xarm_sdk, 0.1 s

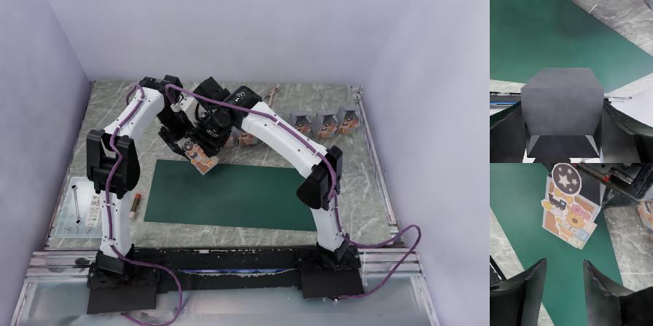R 301 43 214, 18 43 -88, 89 -46 -5, 38. L 351 98 130, -12 -34 -93, 57 -79 21, 63. Camera -160 24 952, 48 -9 -87, -8 -100 6
right.set_servo_cartesian([300.9, 43.2, 213.9, -177.0, -27.7, 61.0])
right.set_gripper_position(370)
left.set_servo_cartesian([351.1, 98.1, 130.1, 167.1, 16.5, 31.9])
left.set_gripper_position(608)

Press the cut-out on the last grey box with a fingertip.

right.set_servo_cartesian([293.9, -35.1, 248.0, -179.9, -36.7, 54.6])
right.set_gripper_position(755)
left.set_servo_cartesian([395.6, 130.1, 131.6, 169.3, -7.4, 21.6])
left.set_gripper_position(504)
